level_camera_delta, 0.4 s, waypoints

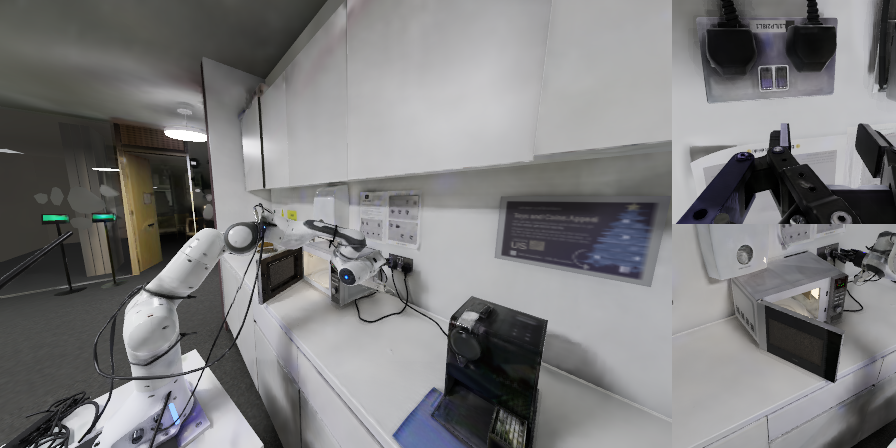R 249 308 968, 63 4 78, -78 -1 63, 53. Camera 562, 0 14 99, 100 1 0

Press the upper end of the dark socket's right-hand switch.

R510498506502501497501
